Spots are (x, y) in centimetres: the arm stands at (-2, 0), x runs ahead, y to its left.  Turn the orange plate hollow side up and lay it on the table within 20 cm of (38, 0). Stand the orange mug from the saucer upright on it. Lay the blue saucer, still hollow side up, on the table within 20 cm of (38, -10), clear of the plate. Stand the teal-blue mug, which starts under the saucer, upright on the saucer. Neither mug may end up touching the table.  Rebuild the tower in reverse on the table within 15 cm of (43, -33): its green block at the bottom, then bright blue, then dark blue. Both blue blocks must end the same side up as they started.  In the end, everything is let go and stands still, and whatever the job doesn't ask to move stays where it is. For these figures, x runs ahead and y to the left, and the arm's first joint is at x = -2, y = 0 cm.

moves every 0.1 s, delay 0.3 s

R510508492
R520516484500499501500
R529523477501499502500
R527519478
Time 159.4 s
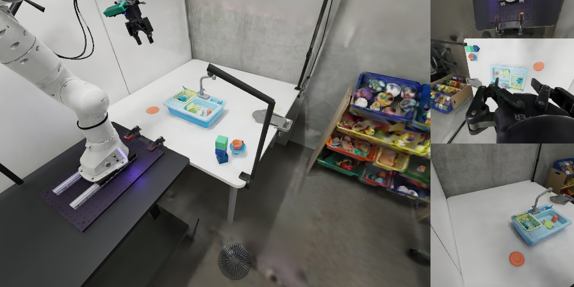C545 R415579504523597492417524550088e367506395

R528518475502498501500
R528518473502497501500
R531520470502497501500
R525515474502497501500
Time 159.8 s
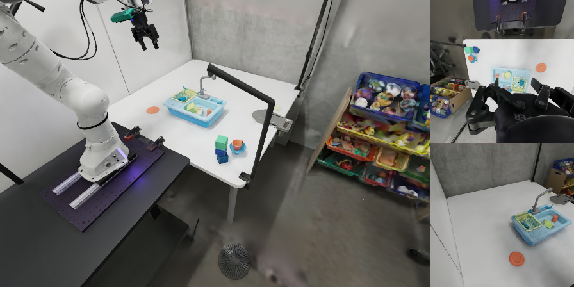C545 R422585500521597491417522550088e368505394

R526517474502497500500
R527518473502497500500
R531521470502497500500
R525516474501497500500
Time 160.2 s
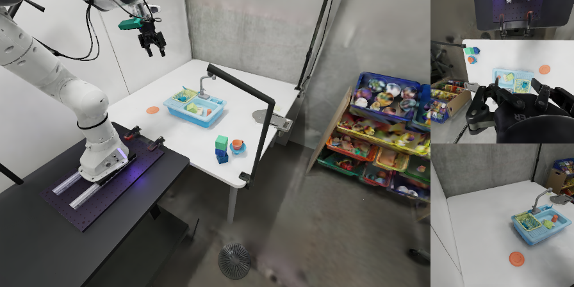C545 R430591494518598492416520550088e368506392

R526516474501497500500
R527517474501497500500
R532520471502497500500
R526516475501497500500
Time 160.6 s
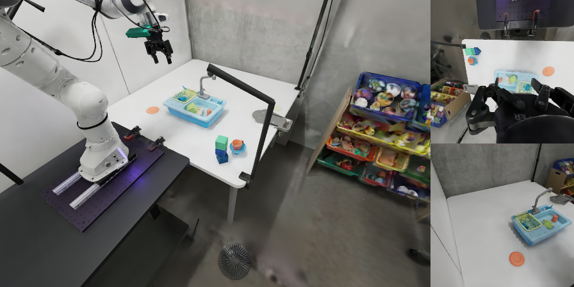C545 R437597487516598493415517550088e368506391

R527518475501497500500
R528519475501496500500
R532522473501496500500
R526518478501497500500
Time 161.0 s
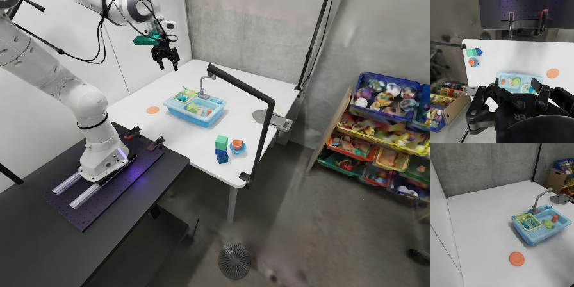C545 R445603481514599494414515549088e369506391

R527520477501497501500
R529521477501497501500
R533524474500497501500
R527520478
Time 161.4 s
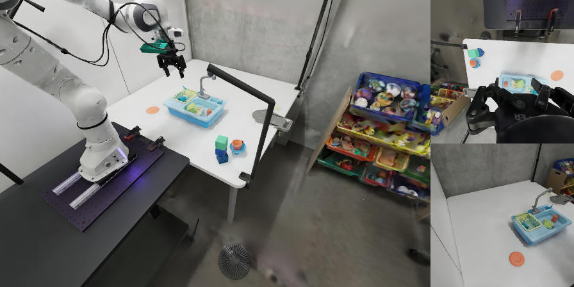C545 R452608474513599496413514548088e371506391

R528521478500497501500
R529522478500497501500
R534524474501497501500
R528519478
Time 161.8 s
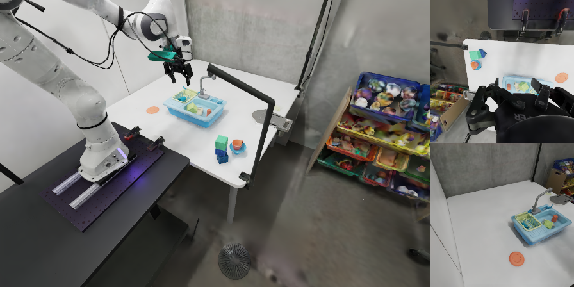C545 R460614468511599496413511548088e374505393

R528520477500497501500
R529521477500497501500
R533523475500497501500
R528519480
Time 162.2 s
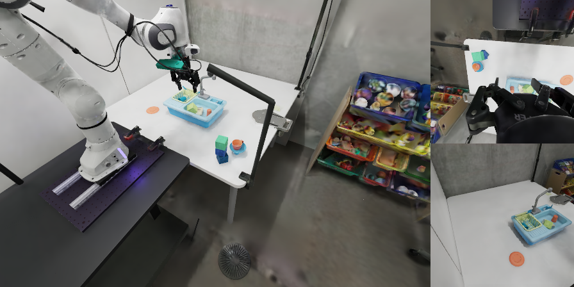C545 R467621461509600497412509547088e378505396

R530519480501497501500
R532520481501497501500
R536522478501497502500
R530517483
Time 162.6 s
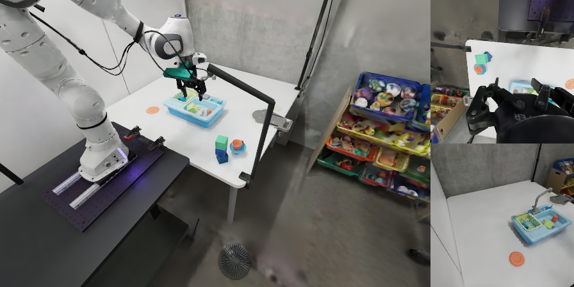C545 R474627454508600497411508546088e383505399

R532519482501498502500
R534520481501498502500
R538523478501498502500
R532518482
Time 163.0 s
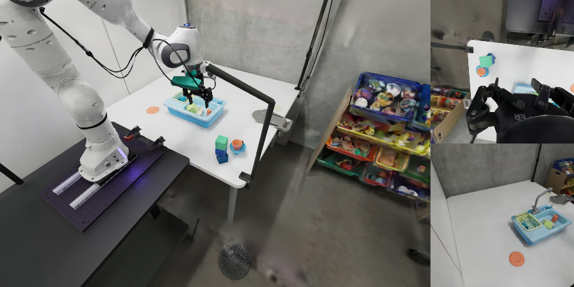C545 R481633448506600498411506544088e389505403

R533519481501498502500
R535520480
R537522478501498502500
R533519481
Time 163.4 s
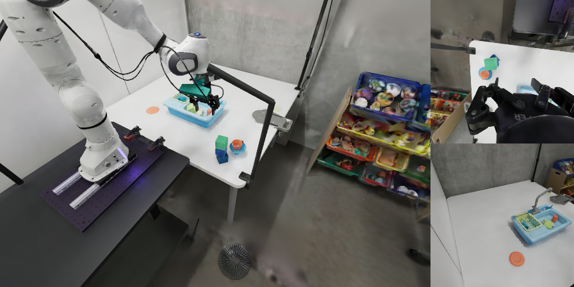C545 R489639442504600499410504544088e397507408

R530517483
R527515487500498501500
R525512488
R523510489
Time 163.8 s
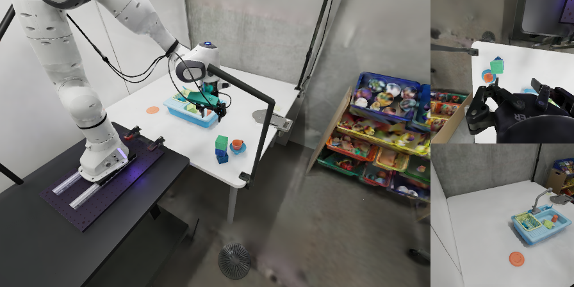C545 R496645436501600499410502543088e404510413

R520509490
R517507493501498500500
R515506494
R514505495
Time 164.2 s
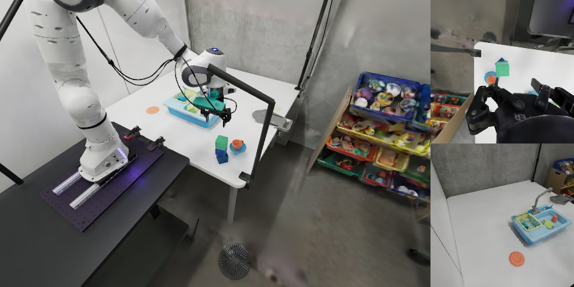C545 R501649432500600499410501543088e409512416

R514504495
R514504496
R512503497
R510502499
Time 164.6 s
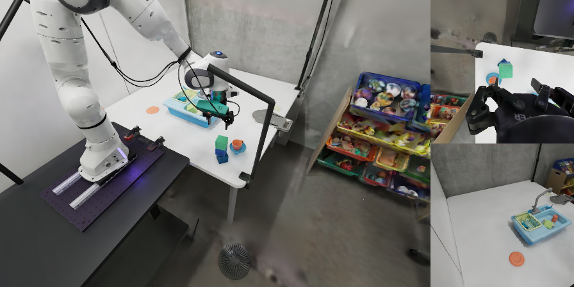C545 R504651430500600499409500542088e412514418

R508501501
R507500502
R506499502
R505499501
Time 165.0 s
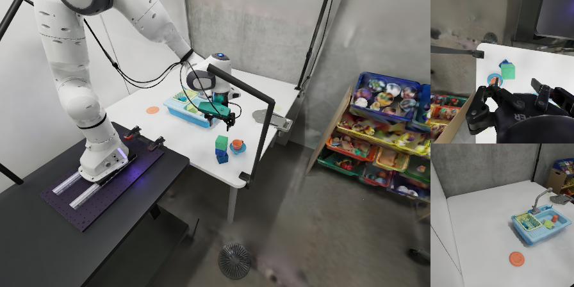C545 R505652429500600499409500542088e414515418

R504500500
hold
hold
hold
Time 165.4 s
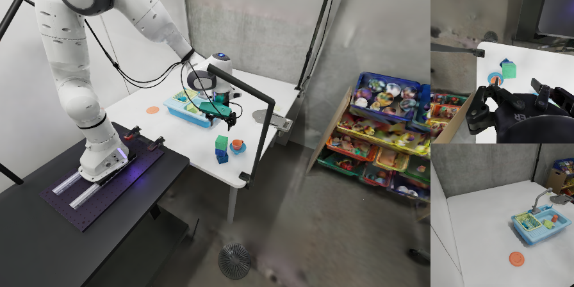C545 R507652429500600500409500541088e414515418

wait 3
R500514500501499501500
R501529500501497501500
R502541499500496501500
R503540498499496500500
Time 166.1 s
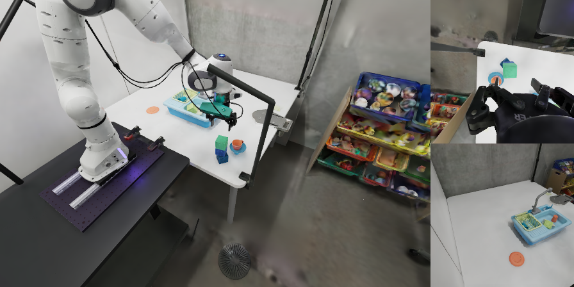C545 R507652429500600500409500541088e415516419

R504538498499497500500
R504531499
R504525500
R503518500
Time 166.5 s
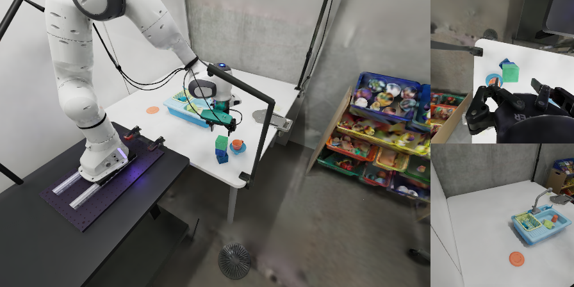C545 R507662429500600501408500538088e420519421

R503515500
R502512500
R502511500
R502510500
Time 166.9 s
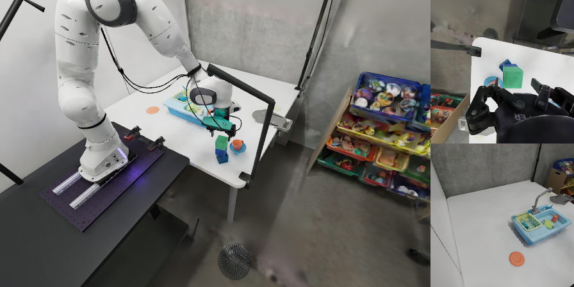C545 R508670429500600500407500537088e425523423

R501510500
R501510500
R501509500
R501506500
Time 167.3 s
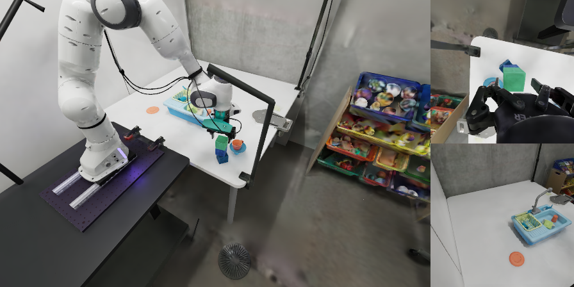C545 R508673429500600501407500537088e428525424

R502503500
R501500501
R501499501
hold
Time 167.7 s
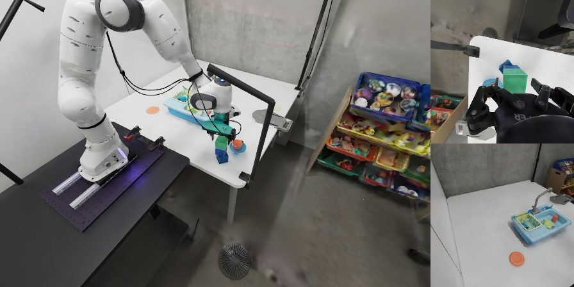C545 R508676429500600500407500537088e429527424

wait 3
R500499500500500500460
R500499500500500500460
R500499500500500500460
R500500500500500500460
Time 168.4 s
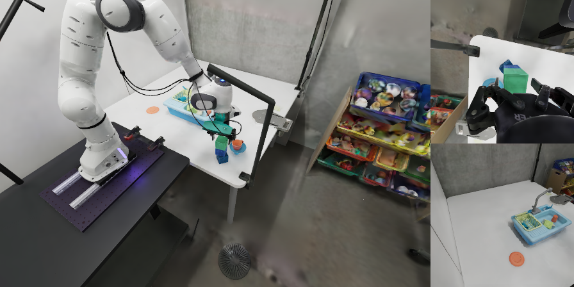C545 R508676429500600501407500537086e429527424

R500500500500500500460
R499500500500500500460
R499500500500500500460
R499500500500500500460
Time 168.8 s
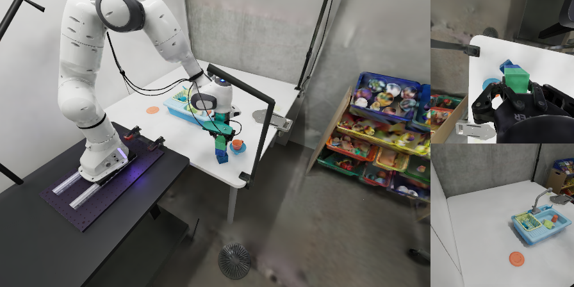C545 R508676429500600501407500537056e429527424

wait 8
R499486500
R499472500
R501471514500506500490
R501472528500511501490
R500478538499515502490
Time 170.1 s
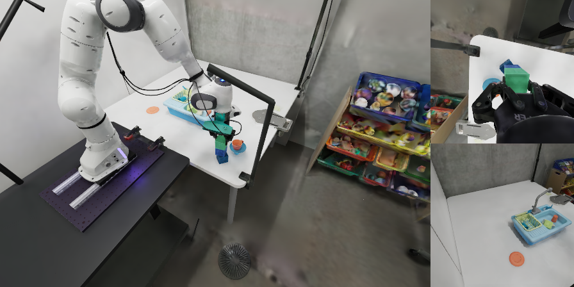C545 R509675429500600501407500537055e429527424

R501491544498516502490
R503501545497516502490
R505509543497517502490
R507512531496514502490
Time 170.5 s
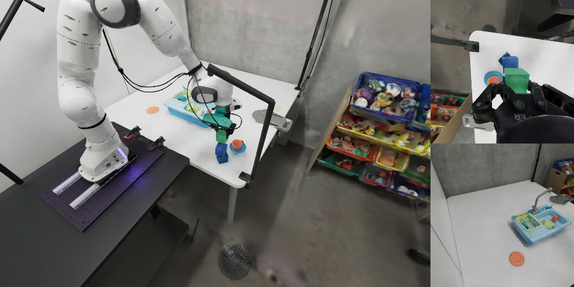C545 R510669438502600503411500545055e426524425

R509516531497514502490
R510517534497516502490
R511518540498517502490
R509515535498514502490
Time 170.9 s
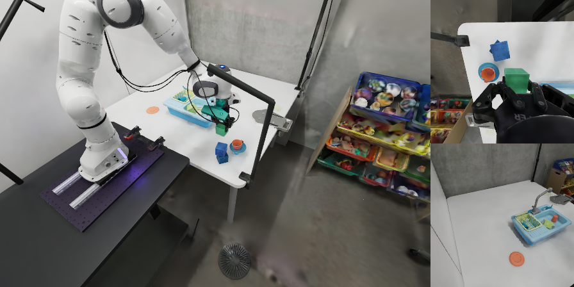C545 R510670451502600503417500556055e426527431

R509517537498514502490
R509520538498515502490
R510522542498517502490
R509519535497514502490
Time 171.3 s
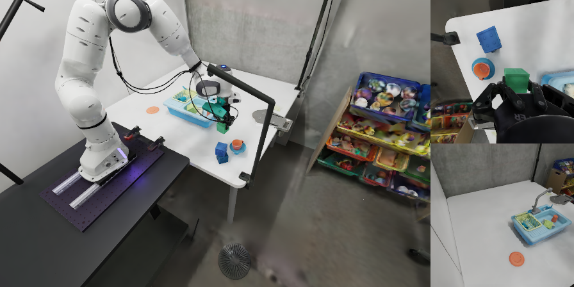C545 R511675461502600503425500566055e428532437

R508527532497515502490
R507534528498516502490
R507538526498516502490
R507534521498514501490
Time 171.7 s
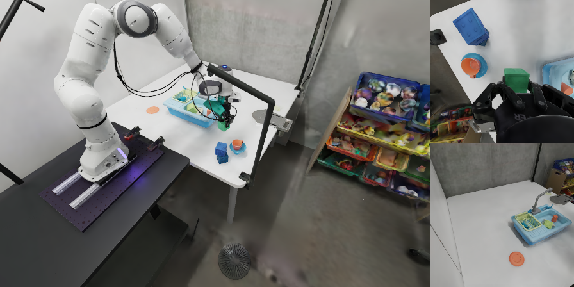C545 R513680472501600502434499575055e430538443

R507532515497511501490
R506528510498509500490
R506525506498508500490
R505522505498507500490
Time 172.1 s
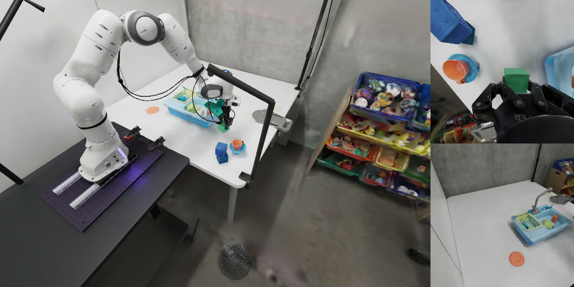C545 R513689478500600502444498583055e432546448

R506517504499506499490
R506514505499504499490
R505513504499503499490
R505512504499503499490
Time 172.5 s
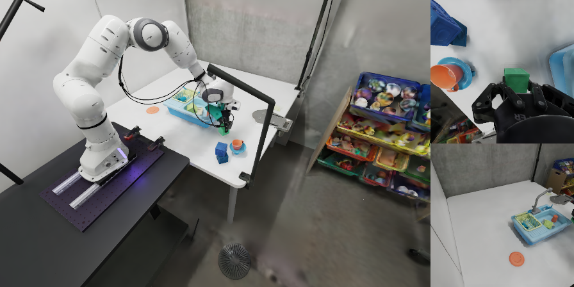C545 R513696479499600501449499586055e434552450

R505512504499503499490
R505513504499503500490
R504511503
R505508503
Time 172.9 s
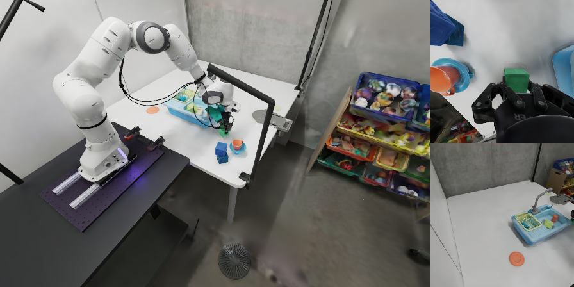C545 R514699479500600501450499587055e435554451

R504505503
R504503503
R504502503
R504502503
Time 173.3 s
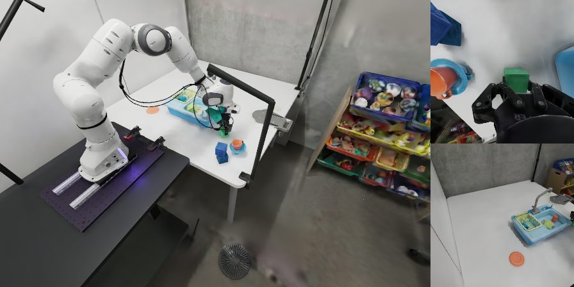C545 R514702479500600500450499587055e435556452

R503502502
R502502501
hold
hold
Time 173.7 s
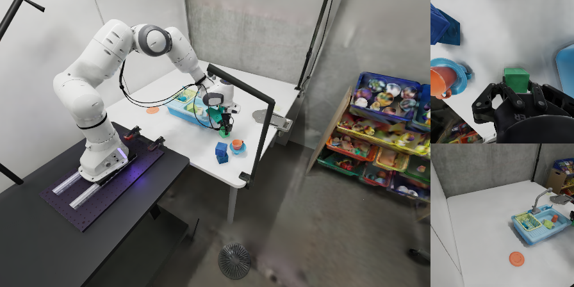C545 R515702480500600501452499588055e436557452

hold
R499499499
R498499499
R499499499
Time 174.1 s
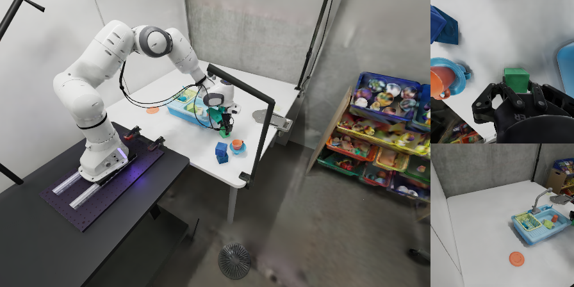C545 R515703480500600501453500588055e436558452

R499499498
R499499498
hold
hold
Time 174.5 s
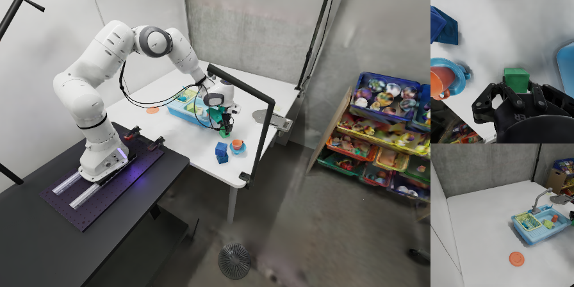C545 R515703481500600501453500588055e436558452

hold
hold
hold
hold
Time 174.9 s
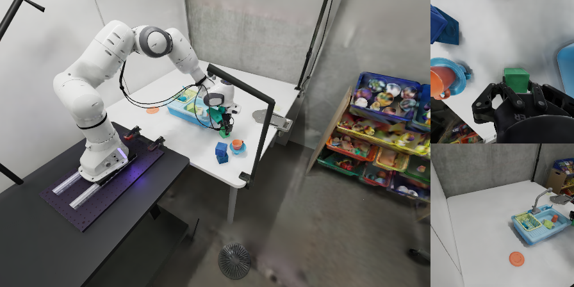C545 R515703480500600500452500588055e436558452

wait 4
R499499500500500500533
R499499500500500500533
R499499500500500500533
R499499500500500500525
R499499500500500500517
R499499500500500500508
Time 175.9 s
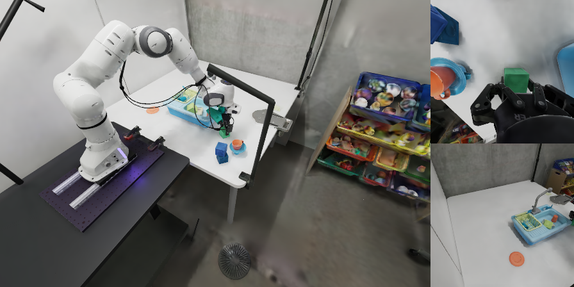C545 R515703480500600500452500588067e436558452

hold
hold
hold
hold
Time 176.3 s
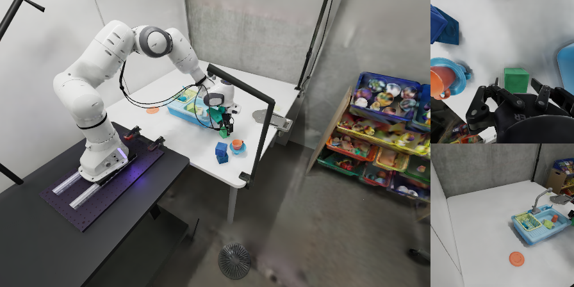C545 R515702480500600500452500588088e436557452

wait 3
R499486500
R500473500
R498459488500509500500
R495450475500517500500
R492454462500521500500
R489461457500522500500
R488471460500520500500
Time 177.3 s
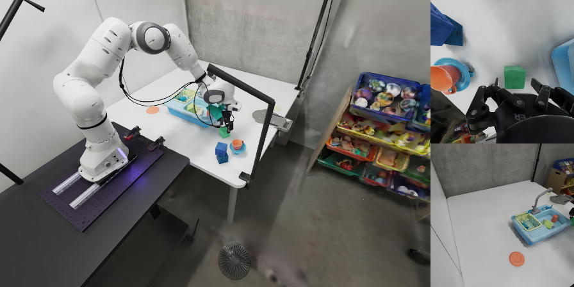C545 R515696479500600501456500590088e434553450

R487476461500520500500
R488479461501521500500
R490481465501519499500
R492479464501520499500
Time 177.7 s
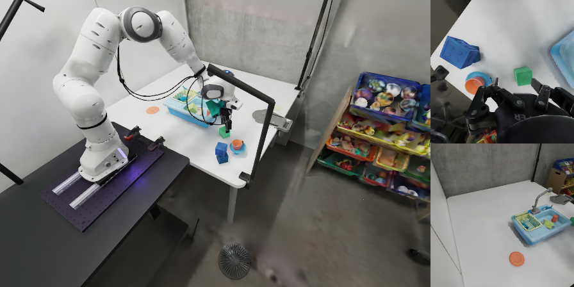C545 R514685467500600499475501597088e431542446

R494478463501520498500
R495479466501519498500
R495478465502519498500
R496478465502519498500
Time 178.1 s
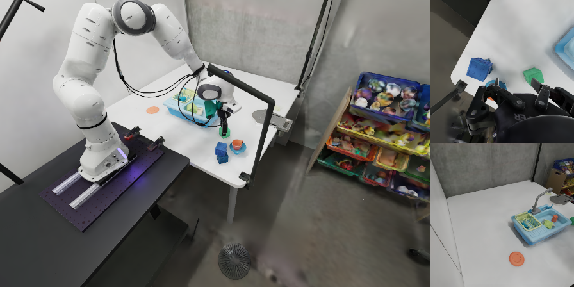C545 R511680455499600499495501600088e428535442

R496479467502518498500
R499484478502514497500
R499486483502512498500
R501487487501511497500
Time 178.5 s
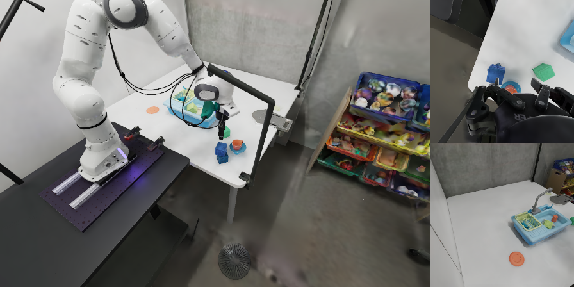C545 R508674443498600499513502599088e425530438

R503488487501510497500
R504489489501508497500
R505490491501507497500
R505490492501506497500
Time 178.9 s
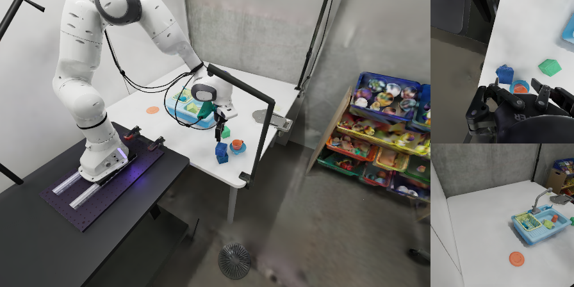C545 R506671436498600499525501597088e423526434

R506491493501506497500
R506491494501505497500
R507491494501505497500
R507492496501504497500
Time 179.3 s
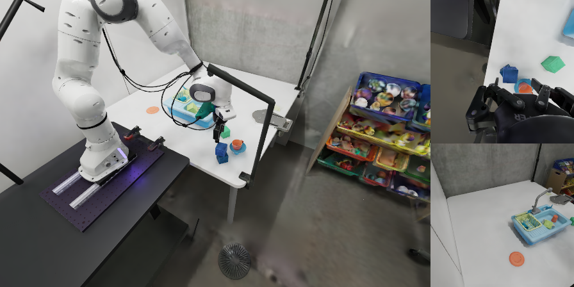C545 R505669432498600499531501595088e422525433

R508493498501503497500
R508494500501502498500
R509495502
R509495502
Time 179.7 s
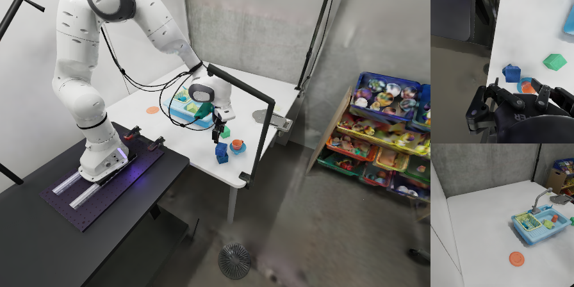C545 R505668430498600499535501594088e421524432

R509495502
R508496503
R508497503
R507498502
R505500501
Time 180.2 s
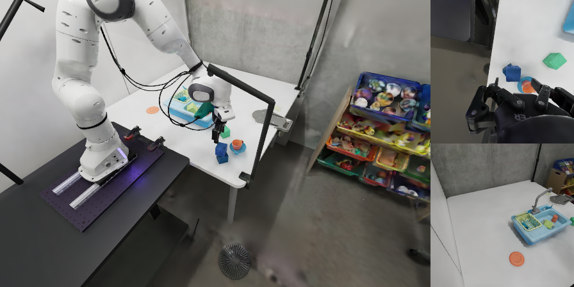C545 R505667430499600500536501593088e421523432

R503501499
R502502499
R501502499
R501502499
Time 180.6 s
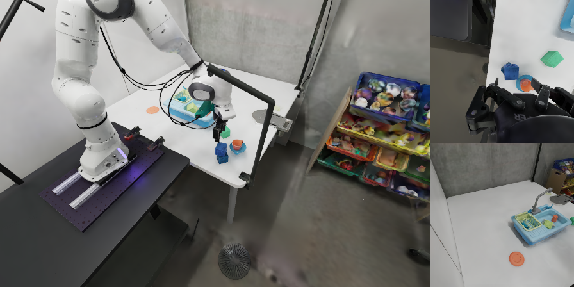C545 R507666431500600501537499593088e421523432

R501502499
R501503499
R501502499
R501502499
R500502499
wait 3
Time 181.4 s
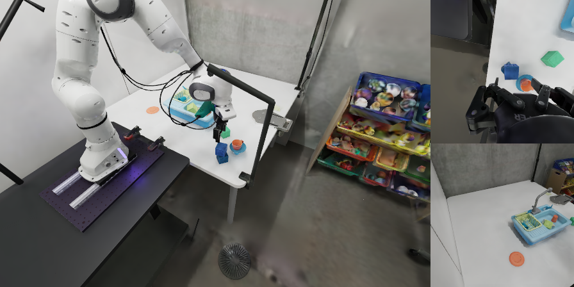C545 R507667431500600500537500593088e421523432

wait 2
R501514500500499500500
R503529500500498500500
R504540500
R506539500499498499500
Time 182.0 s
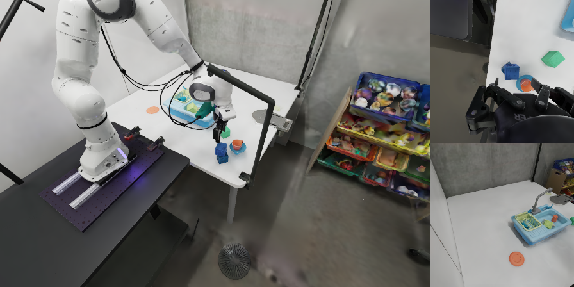C545 R507667430500600500536500593088e422524433

R506537500
R506531501
R506526502
R506518502
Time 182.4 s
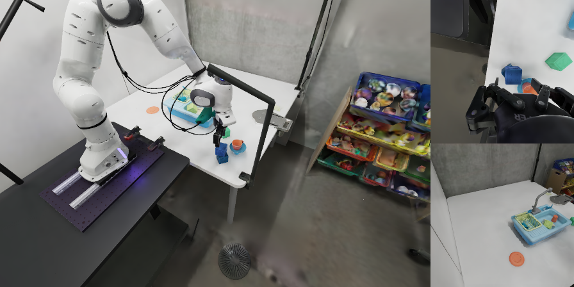C545 R506676430499600500535500594088e426529435

R505515502
R505512502
R504512502
R504512502
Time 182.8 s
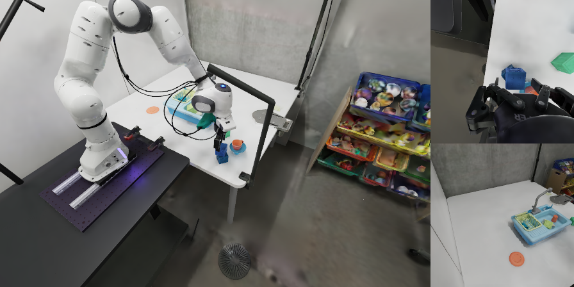C545 R507683430499600499534501594088e430534437

R503512501
R503512501
R503511501
R503508502
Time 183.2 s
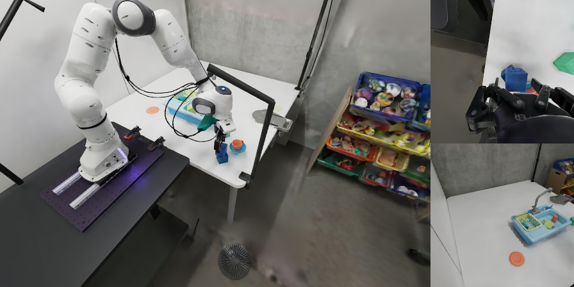C545 R507686430499600499534501594088e432536437

R503505502
R503503502
R503501502
R503501502
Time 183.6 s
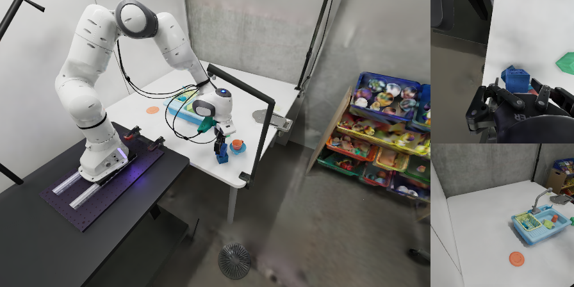C545 R507689430499600499534501594088e433537437

R502501502
hold
hold
hold
